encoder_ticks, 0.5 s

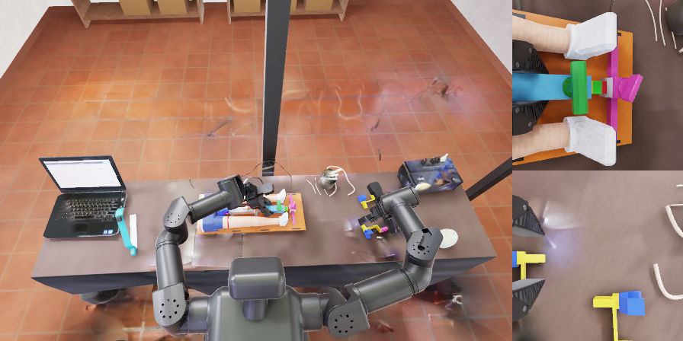R joints -127 -75 144 -79 -77 59 32, 409 -560 57, 8 12 -99, 25 -96 -10, 54. L joints -84 18 -95 -76 48 42 -40, 494 -96 53, 1 -49 -87, -100 -1 0, 30. Camera -82 -1 1339, 53 -2 -84, -4 -100 0
604,1200,3690,1149,1168,2721,2412,54,1091,2249,972,1180,2595,2523,1590,30

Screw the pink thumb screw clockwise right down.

604,1200,3690,1149,1168,2721,2412,55,1090,2261,969,1171,2595,2518,1588,19
